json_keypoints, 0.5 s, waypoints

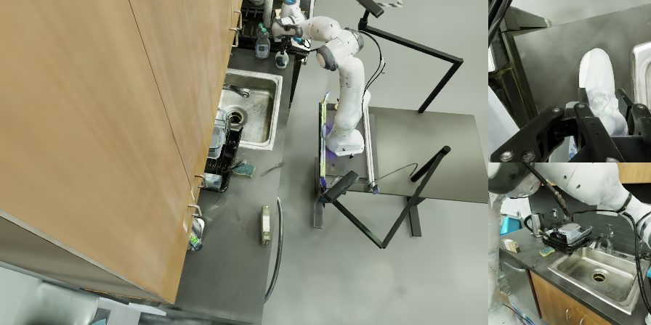R 329 -514 254, -1 2 -100, 34 94 1, 32. Camera 508 1063 1856, 1 -45 -89, -100 -4 1
{"arm": {"points": [330.2, -515.9, 374.1, 319.9, -538.8, 253.9, 337.8, -489.4, 254.4]}}

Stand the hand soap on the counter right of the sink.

{"arm": {"points": [331.8, -518.8, 368.4, 315.1, -561.9, 248.5, 346.2, -475.8, 248.2]}}
